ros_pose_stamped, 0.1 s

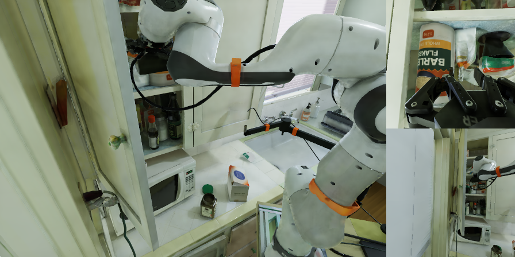R 553 -181 815, 51 -74 -44, 81 58 -2, 43. Camera 234 466 940, 21 -83 -51, -97 -24 0
pose: {position: {x: 0.5527, y: -0.1807, z: 0.8151}, orientation: {x: 0.384, y: 0.757, z: -0.251, w: 0.466}}
gripper: {position: 0.0432}

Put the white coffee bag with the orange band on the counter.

pose: {position: {x: 0.5756, y: -0.1875, z: 0.8362}, orientation: {x: 0.427, y: 0.722, z: -0.276, w: 0.469}}
gripper: {position: 0.0433}
